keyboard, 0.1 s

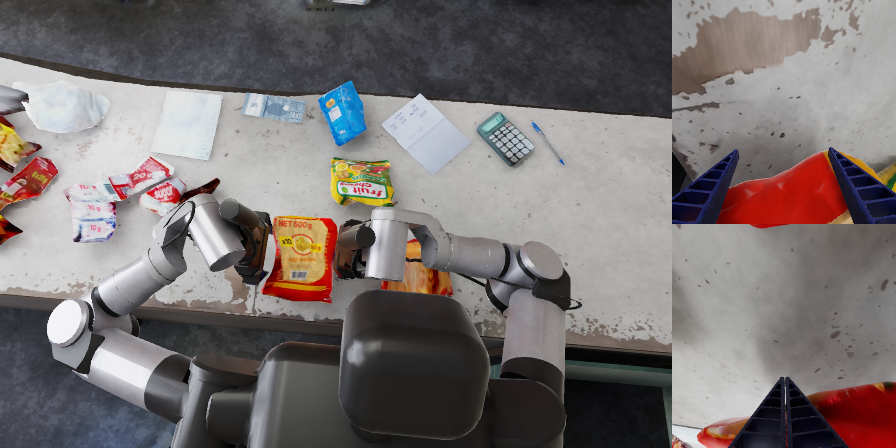R 8 1054 286, -24 95 20, -15 17 -97, 3. L -142 1048 285, 16 98 14, 13 -16 98, 85. Camera 1116, 1 95 32, 100 -1 0

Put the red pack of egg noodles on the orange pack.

R> x1 L> w1
